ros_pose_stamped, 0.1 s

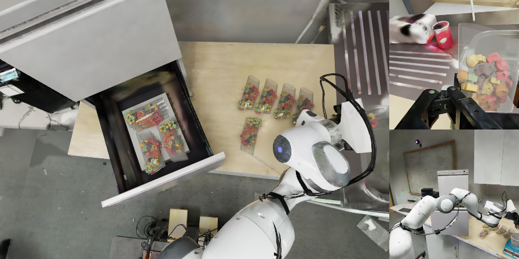R 640 -651 255, 33 -84 -42, -94 -24 -25, 60. Camera 438 -208 952, 24 12 -96, 3 -99 -11
pose: {position: {x: 0.6398, y: -0.6509, z: 0.2554}, orientation: {x: 0.624, y: -0.567, z: 0.481, w: 0.239}}
gripper: {position: 0.0602}

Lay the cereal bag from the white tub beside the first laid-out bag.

pose: {position: {x: 0.6514, y: -0.6452, z: 0.2398}, orientation: {x: 0.575, y: -0.634, z: 0.498, w: 0.139}}
